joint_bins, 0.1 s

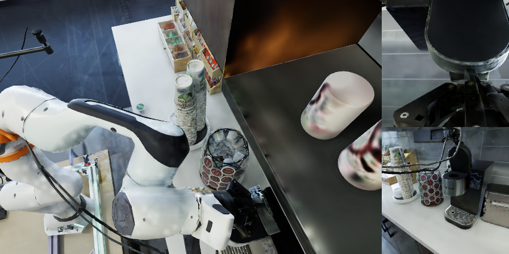R joints -95 -21 55 -110 67 137 -64, 616 -291 455, 83 -8 -55, 10 100 0, 0. Camera 420 -375 1054, 14 50 -86, 96 -28 -1

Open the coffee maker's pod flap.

130 126 125 126 130 126 125 0
